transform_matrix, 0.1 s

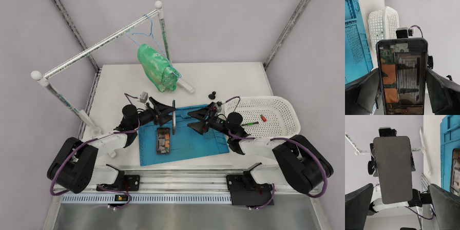R 248 -38 179, 53 85 -8, -8 -4 -100, 91. L 276 49 191, 53 -85 -8, -2 -10 99, 72. Camera -111 27 851, 49 2 -87, 0 -100 -2
right matrix: 0.845 -0.083 0.528 0.248 -0.532 -0.037 0.846 -0.038 -0.050 -0.996 -0.075 0.179; gripper: 0.091
left matrix: 0.851 -0.023 0.525 0.276 0.521 -0.104 -0.848 0.049 0.074 0.994 -0.076 0.191; gripper: 0.072

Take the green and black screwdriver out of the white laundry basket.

right matrix: 0.777 -0.353 0.520 0.230 -0.606 -0.200 0.770 -0.103 -0.168 -0.914 -0.370 0.146; gripper: 0.082
left matrix: 0.838 -0.002 0.546 0.271 0.493 -0.426 -0.758 0.049 0.234 0.905 -0.356 0.146; gripper: 0.058
